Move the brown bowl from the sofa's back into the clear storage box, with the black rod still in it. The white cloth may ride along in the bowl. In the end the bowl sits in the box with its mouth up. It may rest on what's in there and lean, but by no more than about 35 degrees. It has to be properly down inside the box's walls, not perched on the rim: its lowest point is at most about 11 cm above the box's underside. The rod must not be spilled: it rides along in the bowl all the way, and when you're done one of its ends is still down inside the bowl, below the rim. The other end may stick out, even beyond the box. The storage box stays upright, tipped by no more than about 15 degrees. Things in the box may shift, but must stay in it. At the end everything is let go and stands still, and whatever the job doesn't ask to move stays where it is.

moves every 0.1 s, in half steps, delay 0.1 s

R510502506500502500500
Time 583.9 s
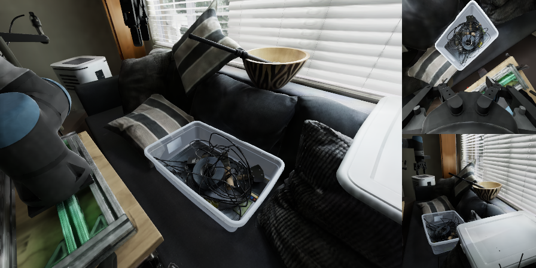C538 R460522376498600500506500400085

R521502511503504499500
R551506527505508498500
R575508539510512497500
R602514557512518498495
R615516562514520497495
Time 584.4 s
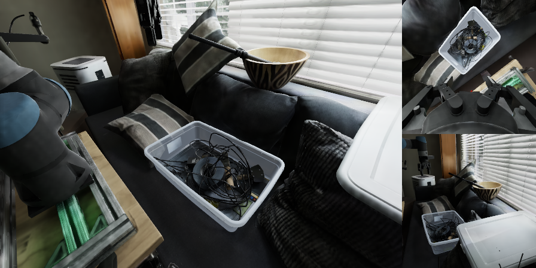C538 R470523382500600504501504400085

R624516568514522497492
R626516566514520497500
R626516568512522496494
R626518566512522496500
R624518568514522497495
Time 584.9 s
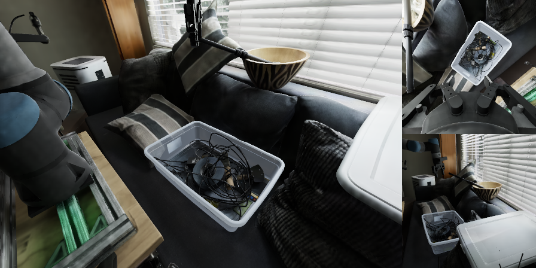C538 R499526397505599514485515402075

R624518568514520497500
R624518568514520497495
R626518566514520497500
R623522565513520499495
R621526564512518498500
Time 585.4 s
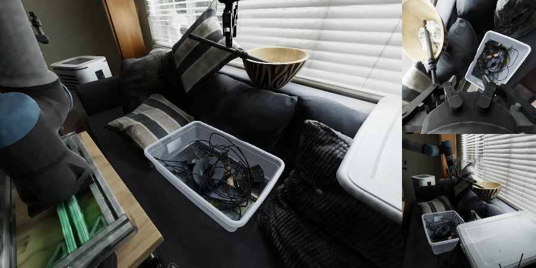C538 R528529413511596524470527409069

R617534563509516499495
R615540562507512499500
R608548559506508500500
R604552557504506500500
R593554553
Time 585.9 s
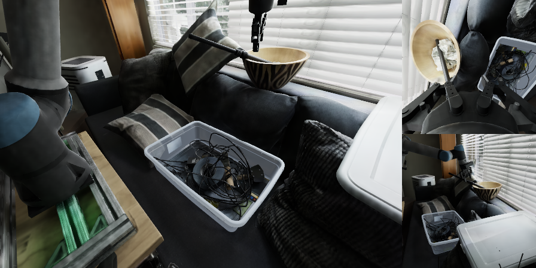C538 R555537427516594530461533414064

R584552547
R556542532
R537532521
R513518510
R504512506
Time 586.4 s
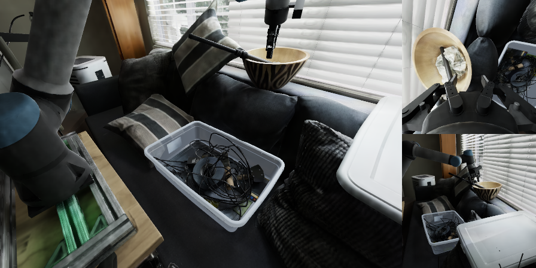C538 R570545435516594530460534415064

R497508501
R497508501
R498508499
R498508499
R498506499
R498506499
R498504499
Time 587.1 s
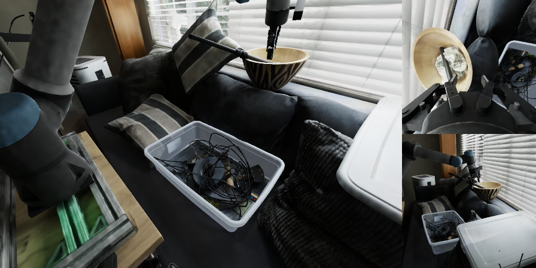C538 R571545435516594530460534415064

hold
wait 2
R499510502500502500500
R500520504
R502542512503502499492
R506558517503502497492
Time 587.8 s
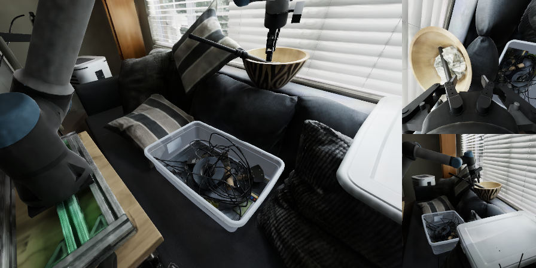C538 R571548436516594530459534415064

R508570523503500499486
R512570524501500498494
R511560520500500500489
R510548517500500500495
R508534512500500500491
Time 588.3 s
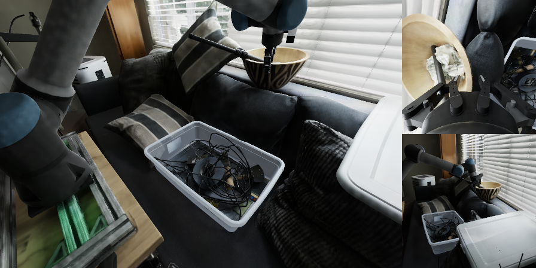C538 R573563440517594531459535416047

R506526511
R504514506501500498460
R503508503500500500460
R501502503500500500460
R501500503500500500476
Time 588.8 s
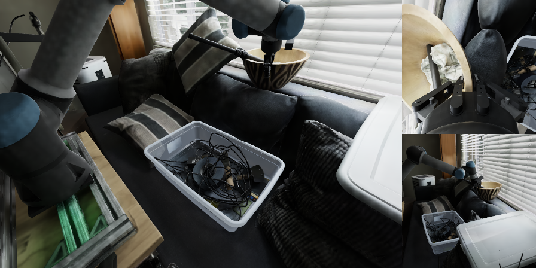C538 R573568442517594531459535416018

R502500501500500500488
R502500501500500500489
R502500501500500500489
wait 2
R507498494503500499490
R512496487505500498490
R527490470514500497490
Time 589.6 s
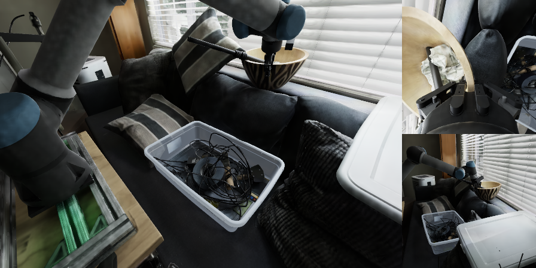C538 R574568442517593531459536416011

R540482456519500495490
R550462445524500495490
R550444445522500494490
R536408460515500495490
R521382476509500495487
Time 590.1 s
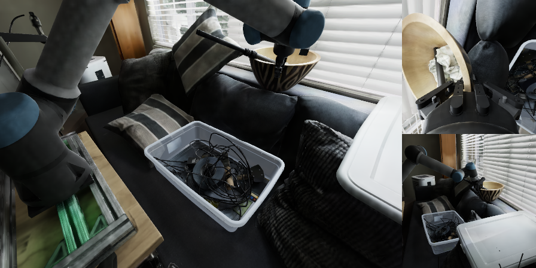C538 R582565432518588544459547422013

R500362485502502494487
R490360483502504494486
R447382472502516494490
R415404465502524494490
R382438456502532494490
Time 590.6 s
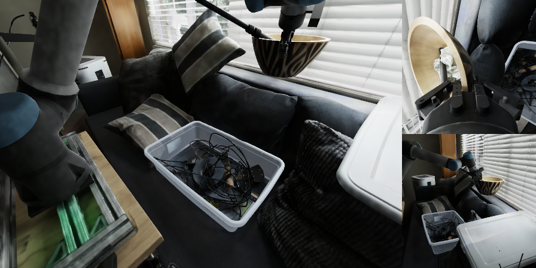C538 R577543426521588544455548425015

R375456458502532494490
R367472457502534494490
R366470458502534494490
R366472458502534496490
R366474458502534496490
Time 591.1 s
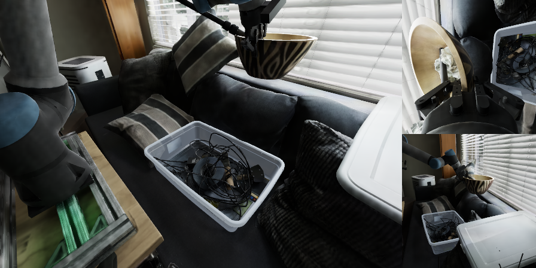C538 R547539416532588536436548440015

R366478458502534494490
R366478458502536494490
R367488461502534494490
R368494464502534494490
R369512471502532494490
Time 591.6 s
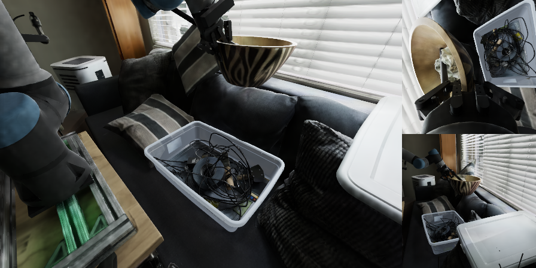C538 R515540406540588525422548459015

R372520474502530494490
R378538481502528494490
R384548483502526494490
R395564492502524494490
R402572497502520496490
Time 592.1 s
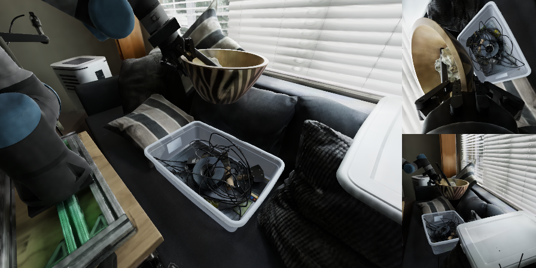C538 R485551400546588515415548478015

R415586507503516497490
R422594511503514497490
R435602517504512495490
R442604520502510496490
R453610524502506496490
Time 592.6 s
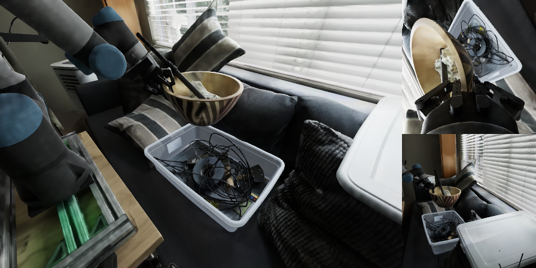C538 R466575401548587509414549489015

R459614527
R467612528
R471608529
R481588527
R486572524
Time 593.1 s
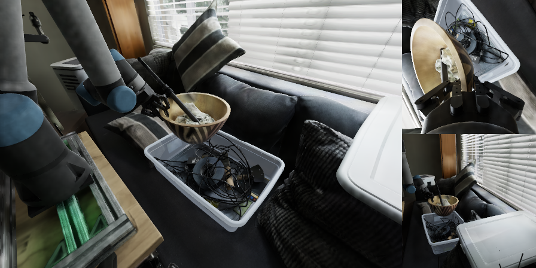C538 R456602407548587508413549490015

R495542517
R498526514
R505504509
R505498509
R506490507
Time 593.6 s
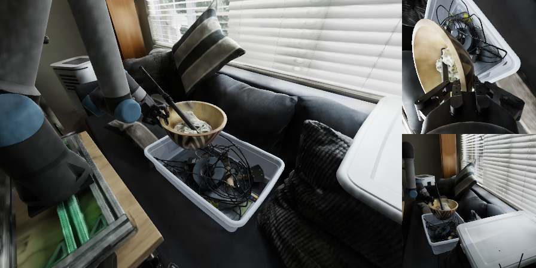C538 R454612409548587508413549490016

R506490507
R507490505
R507490505
R505492504
R504494502
R504496502
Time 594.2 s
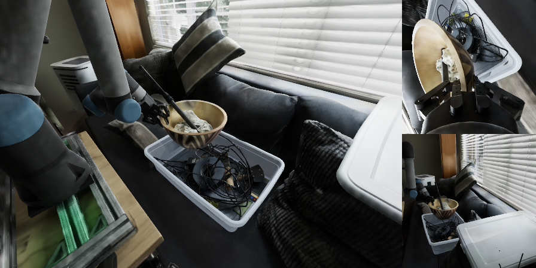C538 R454611409549587508414550490016

hold
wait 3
R500508500
R502516501
R502540501497502497490
R502556501495502496490
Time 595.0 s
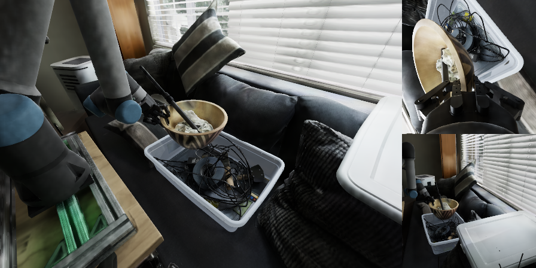C538 R455612410550586509414551491016

R501570498495500496490
R501572498
R501570498
R498566499497500501490
R499550497
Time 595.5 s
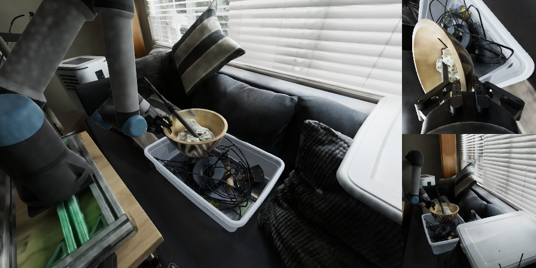C538 R456627410552585507415552490016

R497540497
R497532497
R497534497
R497530497
R497528497
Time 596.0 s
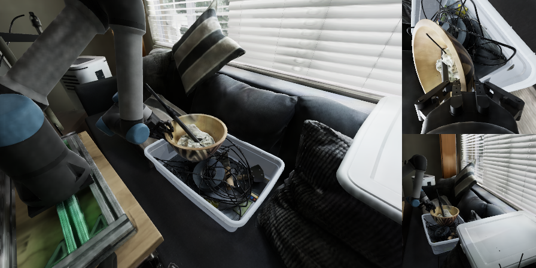C538 R456634410552585507416552490016

R495518496
R495512496
R496506494
R496506494
R496506494
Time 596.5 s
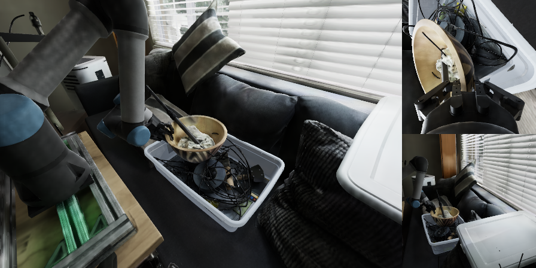C538 R456636410552585507416552490016

R497506497
R497504497
R499502497
hold
hold
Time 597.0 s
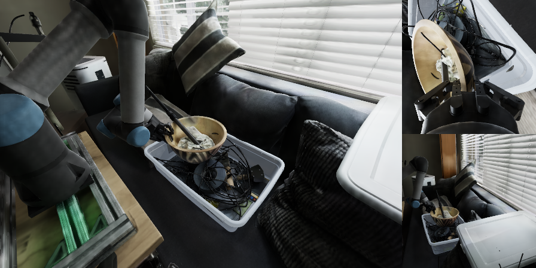C538 R456637410552585506415552489016

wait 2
R498500499500500500519
R498498499500500500519
R498498499500500500536
R497498501500500500528
R494494500500500500517
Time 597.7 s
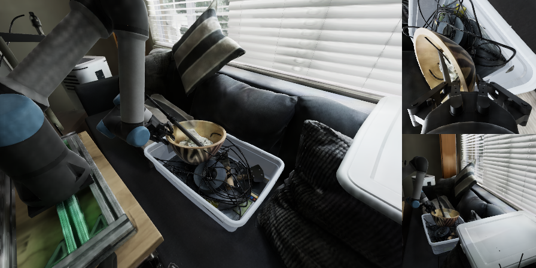C538 R456637410552585506415552490041

R491488501500500500506
R479466498500500500505
R468450498500500500505
R462428498500500500511
R466418499500500500507
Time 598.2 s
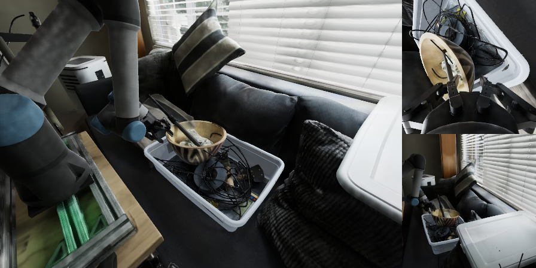C538 R452630409552585506415552490056

R474400500500498500519
R482394501500498500512
R490402503502500501519
R493416501502500501508
R496444500500500500510
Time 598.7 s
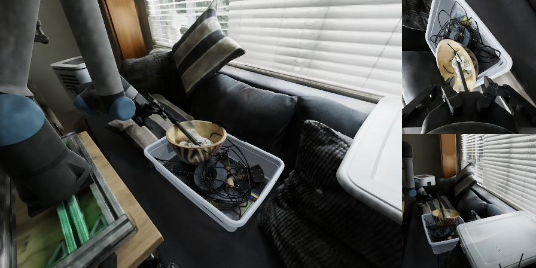C538 R447609409552585506416553490079

R496464500
R496486500
R497494503
hold
hold
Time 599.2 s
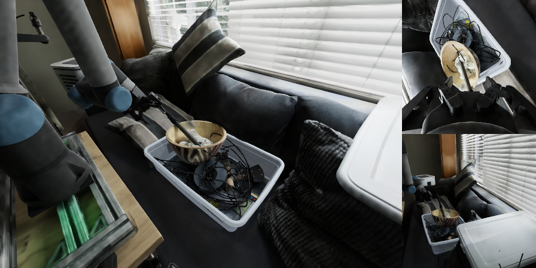C538 R447602409552585505416553490085

hold
hold
hold
hold
hold
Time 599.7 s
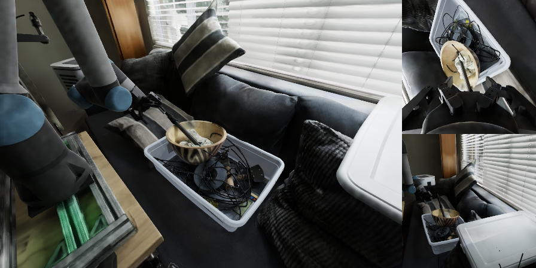C538 R447602409552585505416553489085

hold
hold
hold
hold
hold
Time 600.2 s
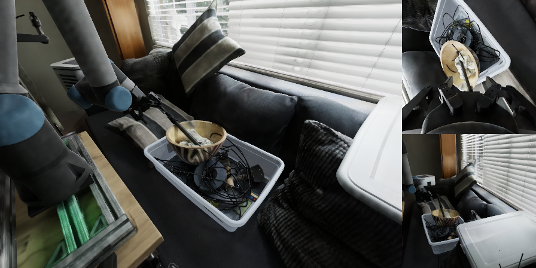C538 R446602409552585506416553489085

done
